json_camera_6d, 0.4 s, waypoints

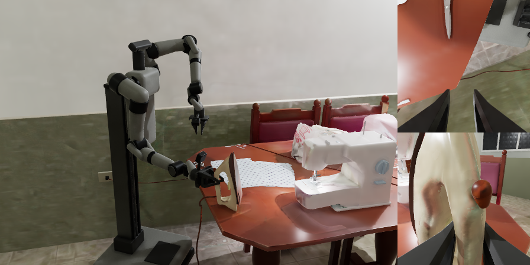R 86 199 1514, 78 13 -61, -62 27 -74, 26. L 2 0 2020, 0 94 33, -98 -7 18, 25. Camera 818, 0 -94 -34
{"right": {"position": [0.086, 0.199, 1.514], "rotation": [-0.069, -0.954, -0.291, -0.620, 0.270, -0.736], "gripper": 0.026}, "left": {"position": [0.002, 0.000, 2.020], "rotation": [-0.195, 0.326, -0.925, -0.981, -0.067, 0.184], "gripper": 0.025}}

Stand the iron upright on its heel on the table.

{"right": {"position": [0.085, 0.211, 1.523], "rotation": [-0.054, -0.950, -0.309, -0.614, 0.275, -0.740], "gripper": 0.000}, "left": {"position": [0.002, 0.000, 2.020], "rotation": [-0.196, 0.326, -0.925, -0.981, -0.067, 0.184], "gripper": 0.027}}
